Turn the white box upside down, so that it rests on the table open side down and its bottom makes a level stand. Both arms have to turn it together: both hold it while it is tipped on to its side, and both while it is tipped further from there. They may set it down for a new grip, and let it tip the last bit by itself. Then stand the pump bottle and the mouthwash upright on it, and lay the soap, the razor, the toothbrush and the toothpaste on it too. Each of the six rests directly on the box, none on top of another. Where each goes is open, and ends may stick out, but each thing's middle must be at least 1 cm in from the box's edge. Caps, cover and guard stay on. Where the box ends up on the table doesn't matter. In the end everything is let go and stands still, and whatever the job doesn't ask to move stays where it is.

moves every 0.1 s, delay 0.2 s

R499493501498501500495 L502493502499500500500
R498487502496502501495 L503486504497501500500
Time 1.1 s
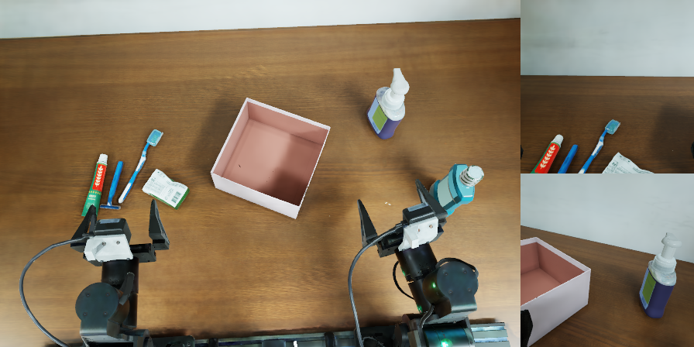C569 R558684313473505596595486527102 L445679308491504600600499509101

R494485507490505502478 L510483511492502502478
R494482512487509503481 L516477517490504503478
R494491518479515504466 L522486526483505504465
R497497522475520505474 L524492532479504505475
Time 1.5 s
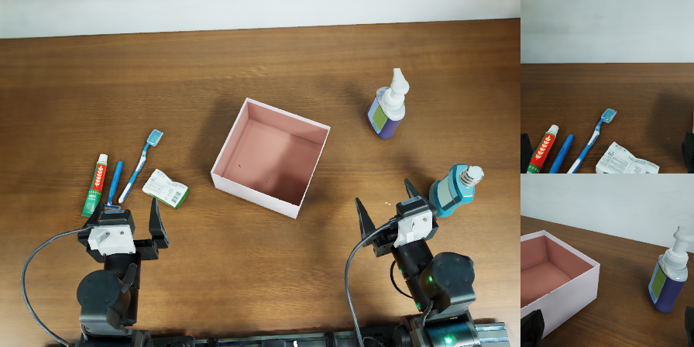C569 R553683314471518594594489532079 L448680311496518598600501504080

R495497526471525506472 L531495541473506506471
R493495529469528507483 L535496546469507507482
R489491532469529508489 L539491551468508506489
R485489534470529510500 L542489553468508505500
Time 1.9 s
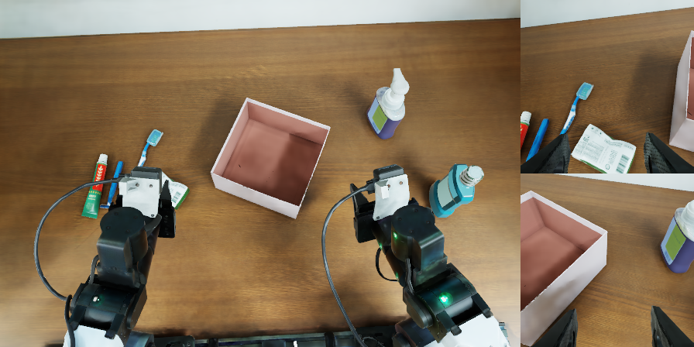C569 R548688319486556581598497519037 L459685323502555583599508493037

R480491534470528511500 L545487556470509503500
R476492534470527512500 L548492556469509502500
R472501534469526512500 L551504555467510501500
R471509534468526512500 L553512556467510500500
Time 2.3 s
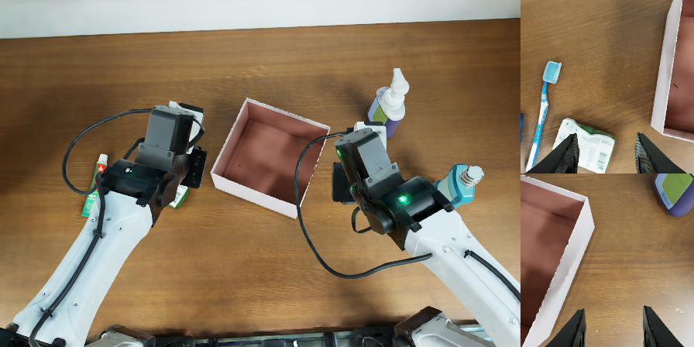C569 R543689327504587549600499493035 L470687339499588547597512479034

R473517531470524512500 L549520552474510498500
R474521528473522511500 L545526547482509496500
R481522519483516509500 L531523529488507497500
R487522513493510507500 L521521516493505497500
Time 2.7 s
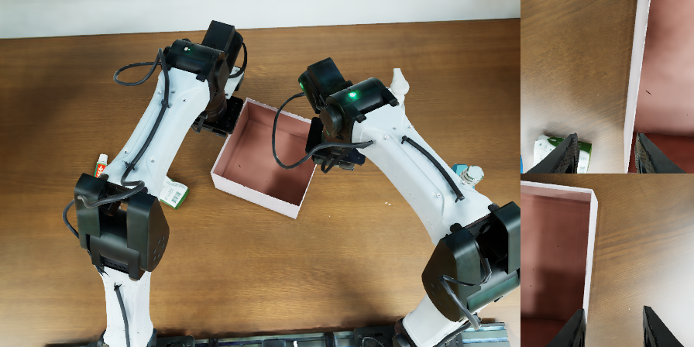C569 R535695336507599510595496470035 L484696355498600509594505468034

R494511506498506505500 L513510507497503497500
R498503506500504503500 L509501504500503497500
R500503505500503502500 L507497503501502498500
R501503505500503501500 L507498501
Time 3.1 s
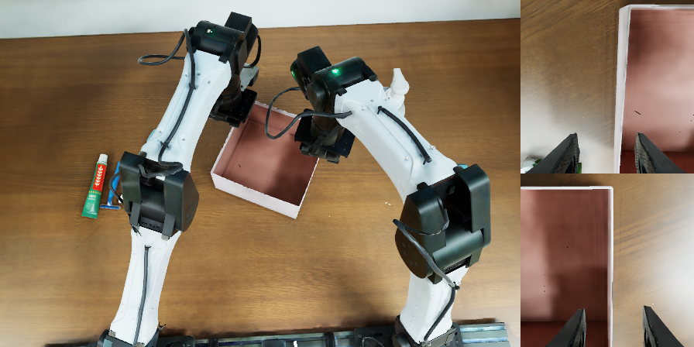C569 R531700337503600502593498464035 L487702359499600503594502465034

R502503505 L507499501
R502503505 L506501500
R501502505 L505501500
R500501504 L503501500
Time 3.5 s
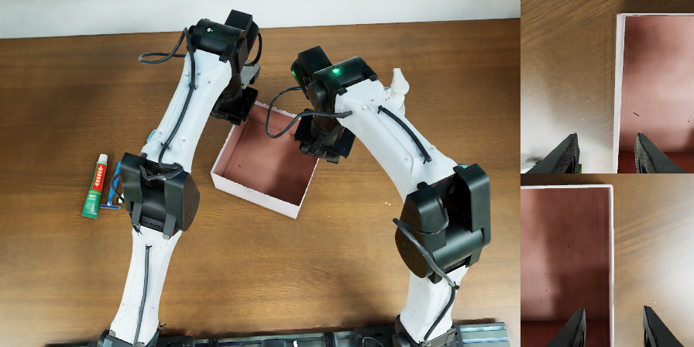C569 R532700338502600502593498463035 L488701359500600504593502464034

R499499503
R499498503
R499498502
R500498501
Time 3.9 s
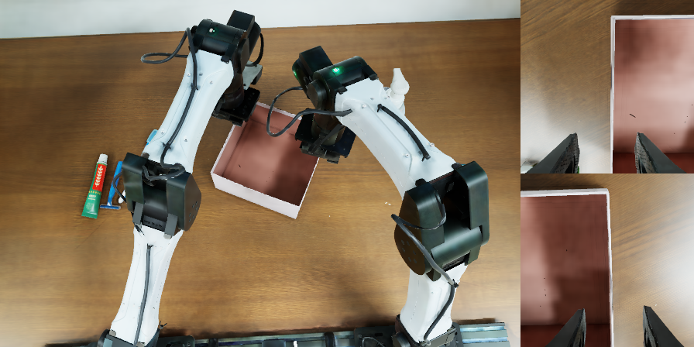C569 R532701338502600501592498462035 L489701359500600503593501464034

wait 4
R500508499 L500508499
R500516499 L501516498
R501528495 L500527494
R503538488497500498500 L499523492
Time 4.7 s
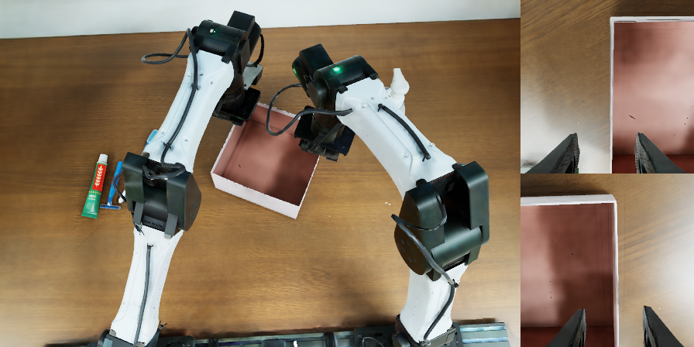C569 R531701341501600505592502462034 L489706360500600502593501463034

R503538487496500498500 L498512493
R503535486495500498500 L498502496504500498500
R502528488496500498500 L499494499505500498500
R502524488496499498500 L499492499504500498500
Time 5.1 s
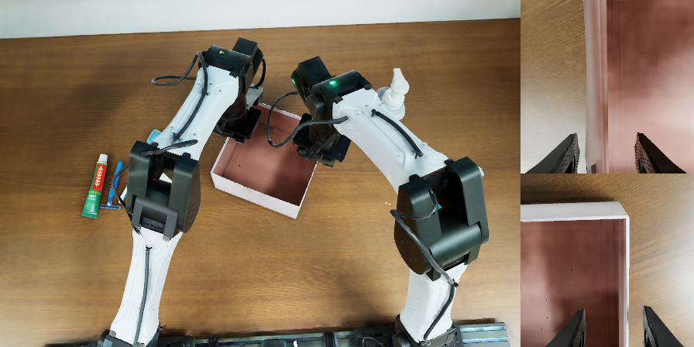C569 R531711341500600506592502461034 L489720357499600499593500463034

R502517488496499498492 L498490498503500499491
R502512488496499498492 L498489497502500499491
R502510489496499498470 L498489497502500499470
R501510489496499498473 L498489497502500499474
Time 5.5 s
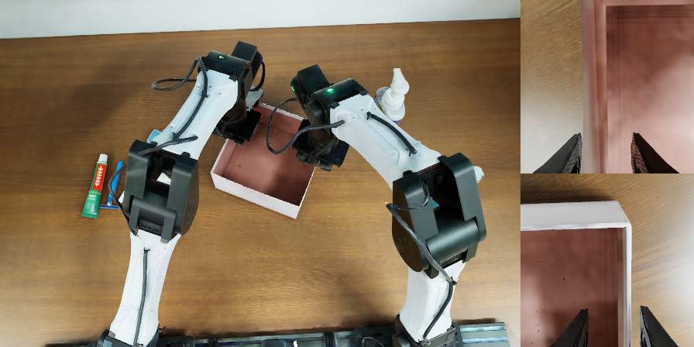C569 R531714340501600506592502461027 L490720358500600501593500463026

R500510489496499499492 L498489497501500499494
R500510489496499499493 L500491496
R502498492497499499493 L501479499
R504486496497499499493 L502468501
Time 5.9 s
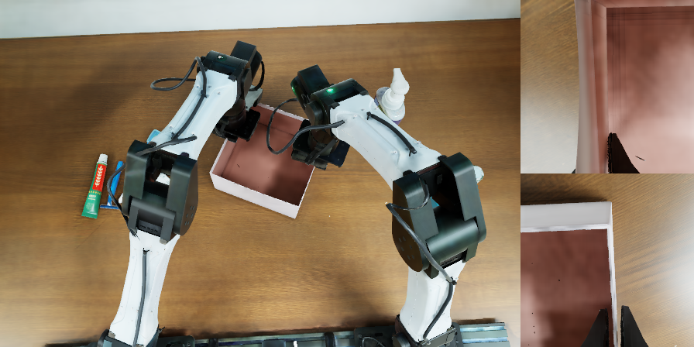C569 R531714340501600505592501461007 L489720358499600501593501463004

R501471510503495497493 L500453511508496496497
R502460530512491493493 L501443526517492492497
R501457545522488491493 L496440532525488490497
R498457553528485490493 L492438537531486490497
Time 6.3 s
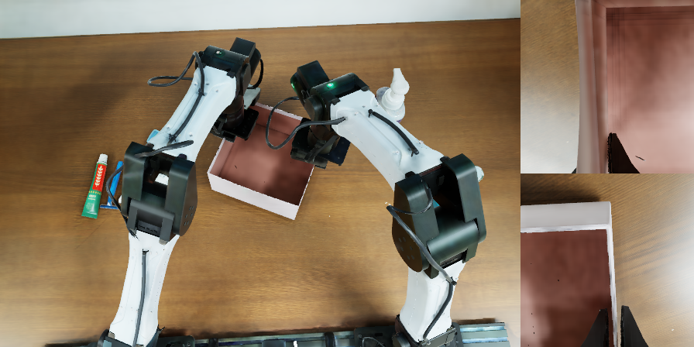C569 R531708341502600505593500464007 L488714357500600501594501466004

R497462551530485490493 L489443532532486490497
R499462547530486489493 L490446528531487490497
R501464545531487489493 L494449525532488491497
R503467542531488489493 L497452523532489492497
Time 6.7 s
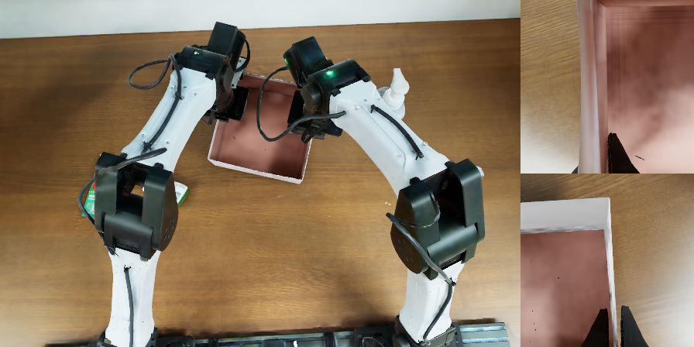C569 R528699359504593536598504479007 L483703370503593536598503482004

R505474538530489490493 L500460520531491493497
R506478537530491490493 L501465518530493494497
R507483535530492491493 L503470517530494495497
R509485535530494492493 L506473517530495496497
